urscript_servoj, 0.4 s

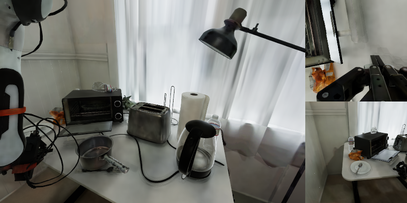R joints 14 32 39 -156 -139 106 73, 328 304 27, 84 19 -51, -49 -15 -86, 0. Camera 47 -302 460, 89 31 -34, 34 -94 4
servoj([0.2405, 0.5607, 0.6756, -2.7234, -2.4175, 1.8416, 1.2740])
rq_move(255)

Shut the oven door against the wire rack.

servoj([0.2276, 0.5594, 0.6652, -2.7008, -2.4599, 1.8585, 1.2955])
